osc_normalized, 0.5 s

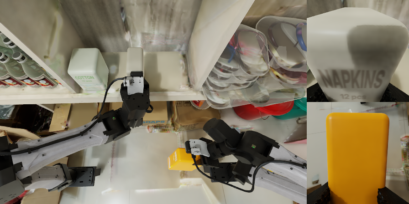R 61 -168 431, -22 53 -82, 96 -2 -27, 42. L 358 60 576, 99 1 -17, 0 -100 -3, 53. Camera 51 6 1038, 40 -2 -92, -3 -100 1

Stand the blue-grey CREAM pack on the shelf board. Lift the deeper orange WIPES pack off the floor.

[0.000, 0.000, 0.000, 0.000, 0.000, 0.000, 1.00, 0.000, 0.002, -0.004, 0.009, 0.003, -0.001, -0.85]
